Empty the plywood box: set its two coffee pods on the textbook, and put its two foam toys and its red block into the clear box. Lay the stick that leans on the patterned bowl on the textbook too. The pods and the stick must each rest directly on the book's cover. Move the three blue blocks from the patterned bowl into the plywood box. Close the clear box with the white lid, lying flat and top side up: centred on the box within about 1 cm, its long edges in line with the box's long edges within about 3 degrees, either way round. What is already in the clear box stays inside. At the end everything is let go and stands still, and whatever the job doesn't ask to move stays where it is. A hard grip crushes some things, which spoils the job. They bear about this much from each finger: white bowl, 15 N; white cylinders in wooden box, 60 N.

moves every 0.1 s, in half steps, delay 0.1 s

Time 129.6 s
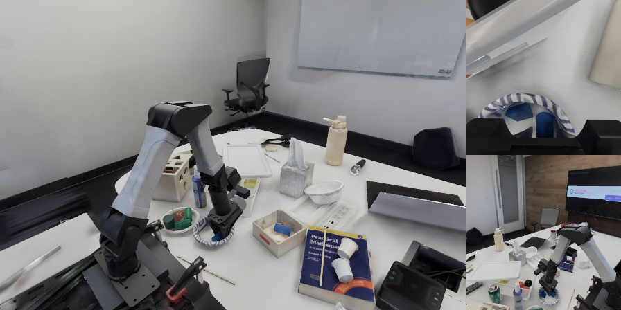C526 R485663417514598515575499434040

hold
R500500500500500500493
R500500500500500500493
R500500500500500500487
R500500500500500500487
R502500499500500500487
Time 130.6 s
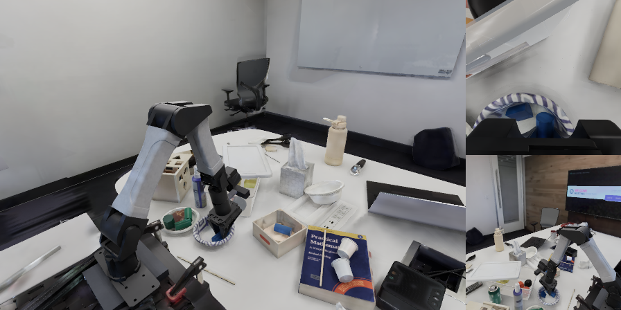C526 R485663417514598515575500434026

R503500501500500500493
hold
hold
hold
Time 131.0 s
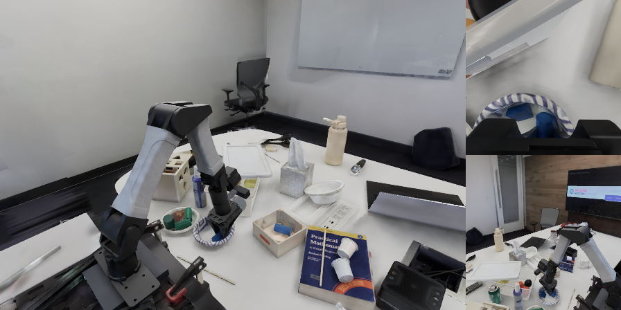C526 R485663417514598515575500434026

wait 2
R507464515508498497490
R512428530514498496490
R506404532515498498490
R505386537518496498490
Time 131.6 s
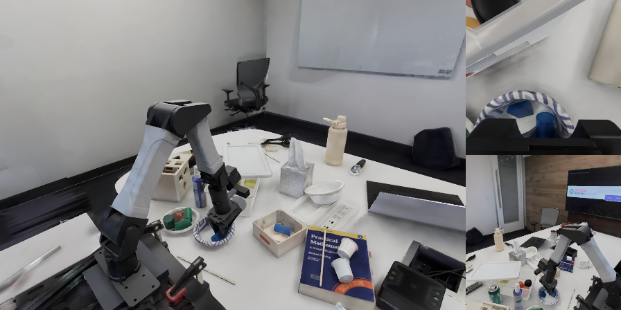C526 R485660417513598515576500435026

R522380524510496494490
R540382507501496490490
R567402500496496486490
R589424495495496484490
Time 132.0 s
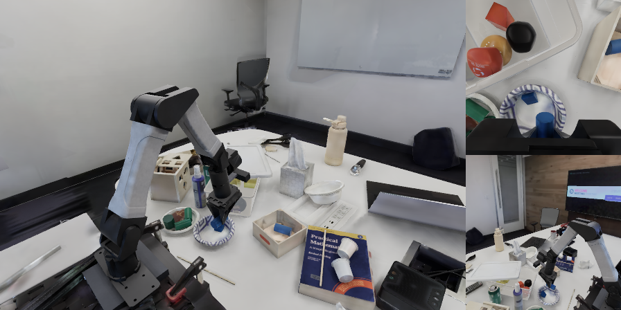C526 R486645418512598515577500437026

R588444489495498484490
R586460483490496485490
R584472479487496487490
R585482477486496490490
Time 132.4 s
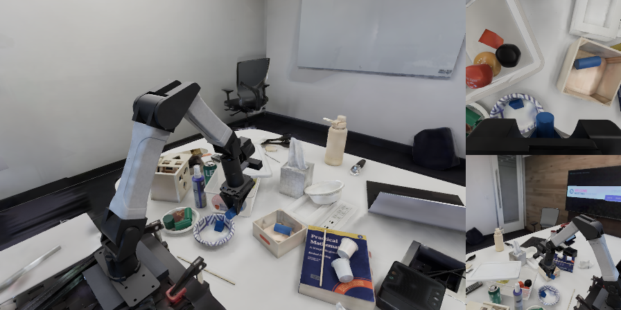C526 R499636418518598512578494437026

R587488473486496490490
R588490474485496488490
R590488478487494487490
R593490478487494487490
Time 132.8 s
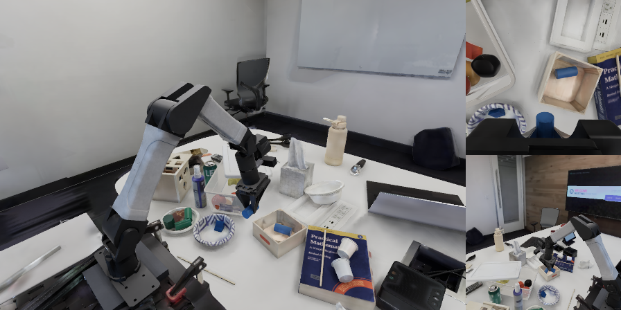C526 R514635416522597507578486439026

R594494476488496489490
R589500476486496490490
R560500478488498493490
R546512480490498495490
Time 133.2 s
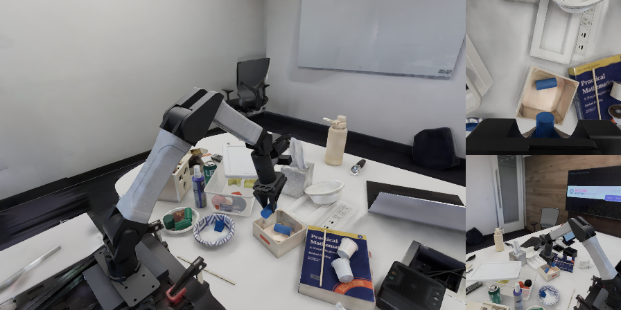C526 R528634414528596503578479441026

R540518484492498495490
R541522483492498495490
R538522481492500495490
R529512486495500496490
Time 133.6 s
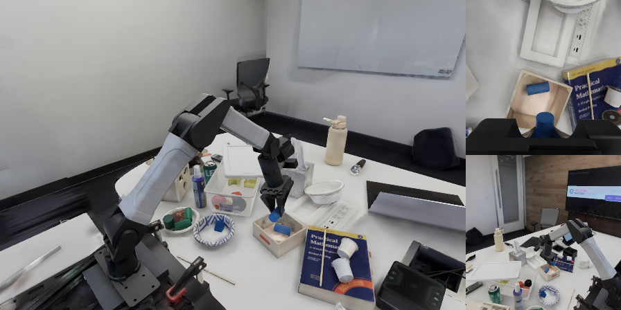C526 R534638412529596500579476443026

R521510492
R516510495
R511514495
R509516492
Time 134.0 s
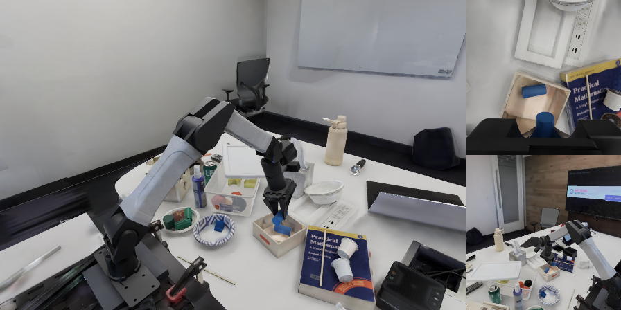C526 R536640412530595499579475444026

R506518491
R505518490496502500490
R502516489
R502512489
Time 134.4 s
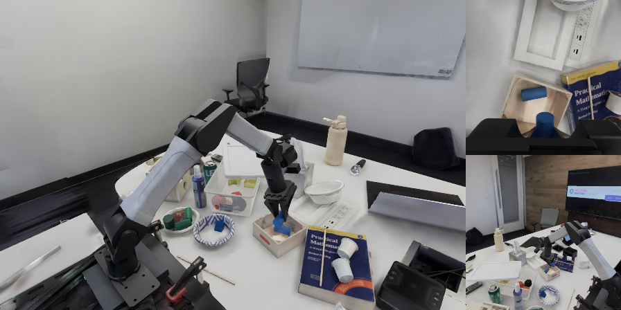C526 R537643412530595500579475444026

R505502490
R506496491
R506496491
R506496491
R506496494
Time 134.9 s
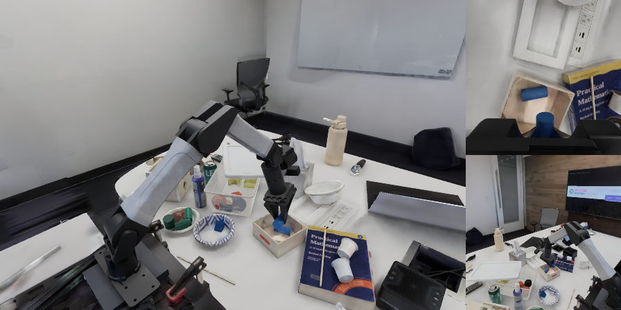C526 R536644412529596499579475445026

R504498495
R502498496
hold
hold
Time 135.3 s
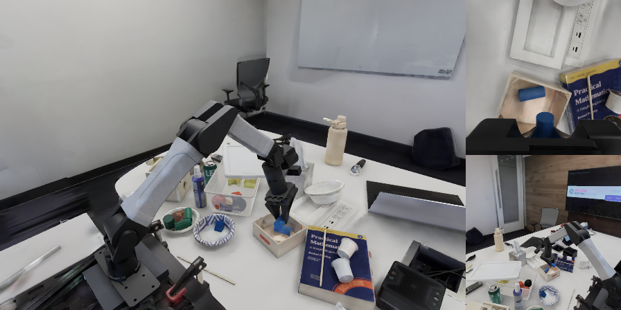C526 R537644411530595498579474444026

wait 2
R494526494497502502490
R492548488493502504490
R491550489494502506490
R495552489495502503490
R504542495
R508536497498502497490
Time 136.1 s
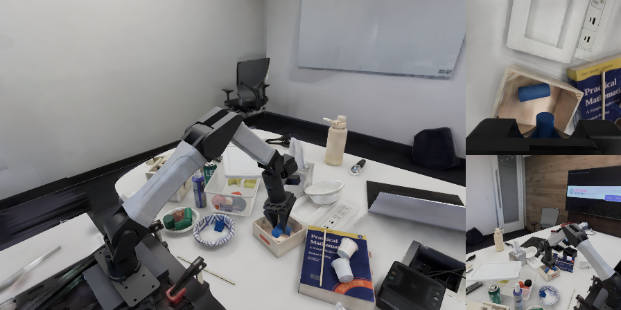C526 R535652409527596494579474445026

R504534495
R505530497497502495490
R507524500498502494490
R507520500498502494490
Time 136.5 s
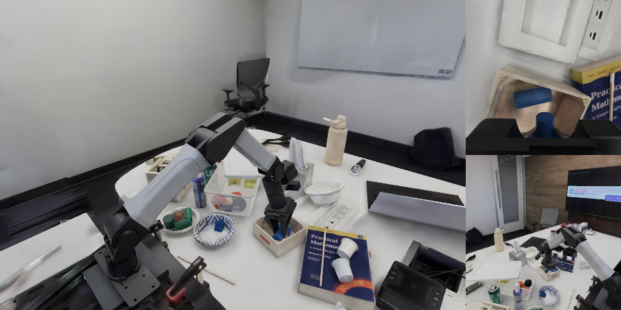C526 R536657408528596492579473445026

R504520500
R504522500500502496490
R507522503
R506516501501502494490
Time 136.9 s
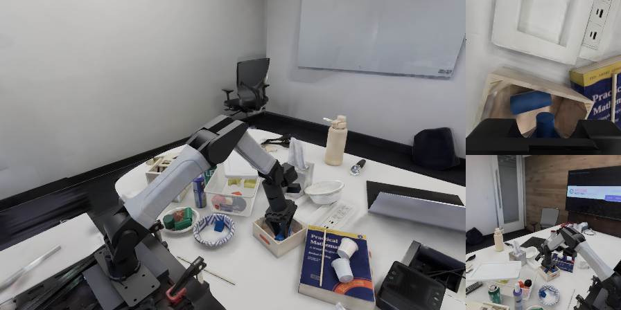C526 R537659408529595491578471445026

R504512502
R501506502
R497506499
R497506499
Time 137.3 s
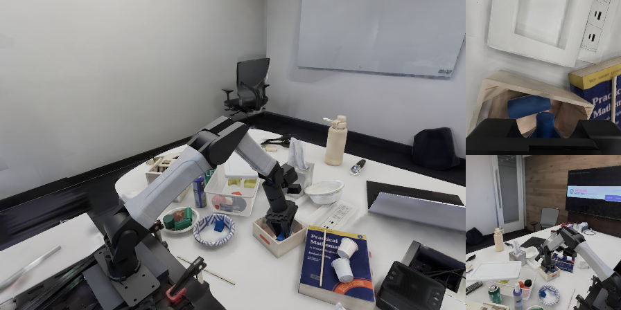C526 R538660408531595491577469445026

R497506499
R494506499
R493508497
R492508495
R491508496
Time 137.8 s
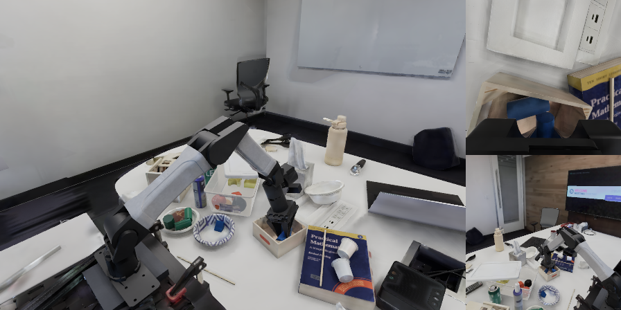C526 R539660409533594492577469444026

R490508495
R492506495
R493504497
hold
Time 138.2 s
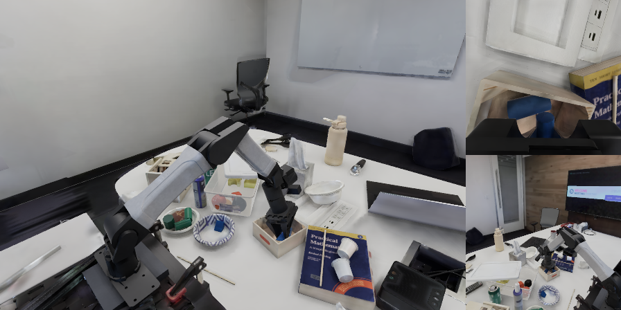C526 R538661408532594492577469444026

hold
hold
hold
hold
R501498502500498500517
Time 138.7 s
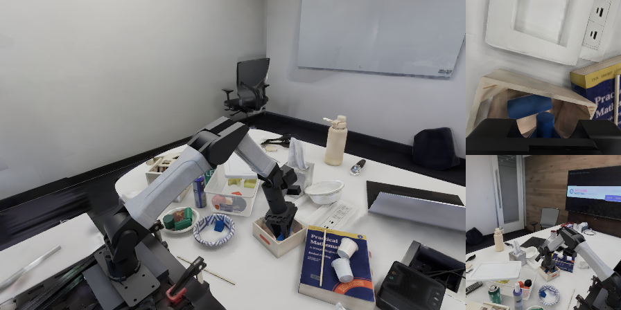C526 R538661408532594491577469444026

R501498502500498500517
R501498502500498500512
hold
hold
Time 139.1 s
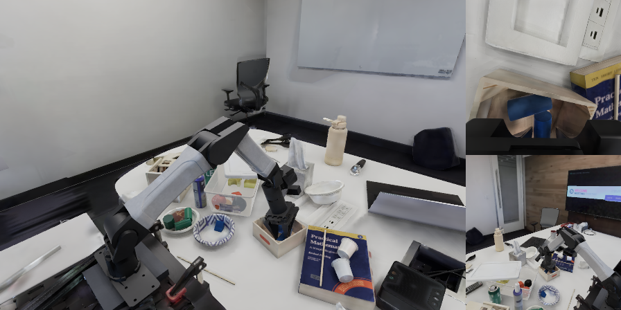C526 R538661408532594491577469444040

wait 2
R510462512505498497500
R518424524513498494500
R514398529517496496500
R511374536521496496500
R483362544528490496509
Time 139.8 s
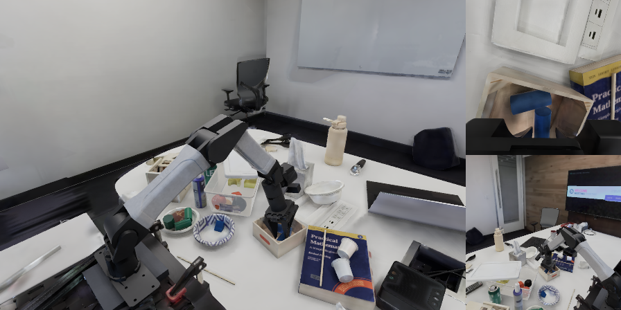C526 R537657408530595493578471444040

R450366548533484500508
R428396546533484503500
R422424557533482503500
R416444558531482504500
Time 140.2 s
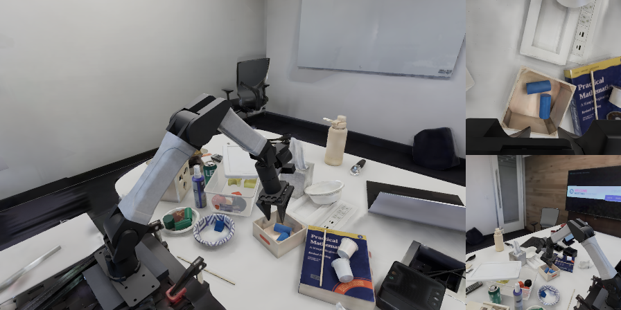C526 R531640412531595505580477445047

R440458540524488504500
R442460539523492502500
R440458543526492500500
R421456548529490501500
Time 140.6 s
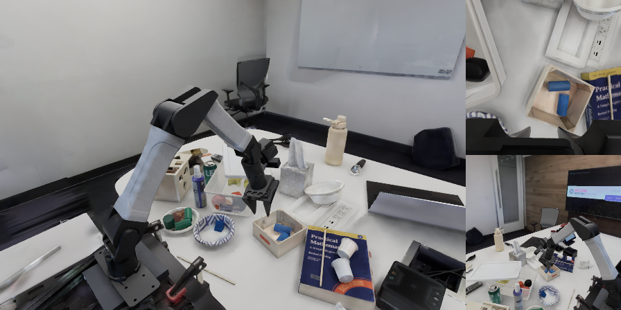C526 R520639416528595516585484449047

R443458544524492501500
R442464542523492502500
R437470543524494501500
R420474542525492503500
